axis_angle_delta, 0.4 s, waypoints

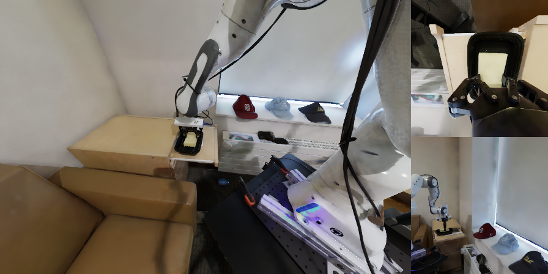R 565 155 24, -2 0 -100, 63 78 -1, 57. Camera 72 400 480, 63 -45 -63, -54 -84 5

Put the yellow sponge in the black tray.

position: 1.1 0.4 -2.3; rotation: -0.10 -0.99 -0.08 1.3; gripper: 1.8
